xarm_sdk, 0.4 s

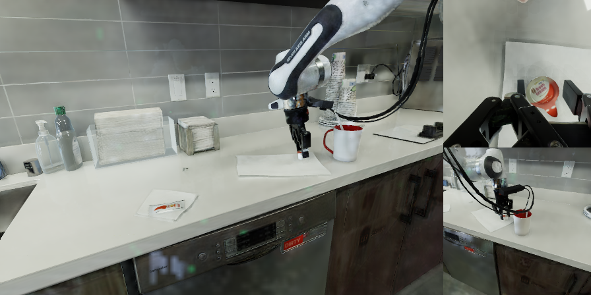R 651 -163 29, -8 -19 -98, -93 37 1, 47. Camera 42 398 314, 88 -36 -31, -40 -92 -5
arm.set_servo_cartesian([650.7, -163.3, 29.2, 179.7, -11.9, -111.5])
arm.set_gripper_position(457)

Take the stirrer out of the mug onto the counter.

arm.set_servo_cartesian([648.8, -163.9, 69.9, 180.2, -10.6, -113.1])
arm.set_gripper_position(452)
